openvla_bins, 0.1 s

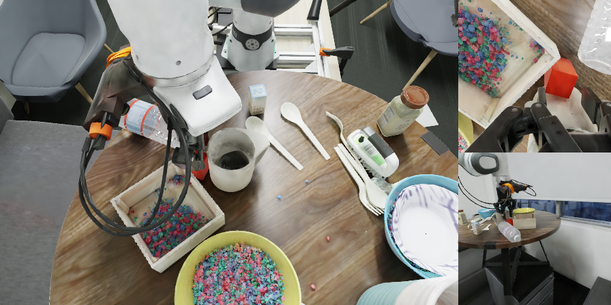R -48 0 515, 6 51 86, 17 -85 50, 43. Camera 535, 0 -45 -89

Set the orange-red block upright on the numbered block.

128 128 128 128 128 128 125
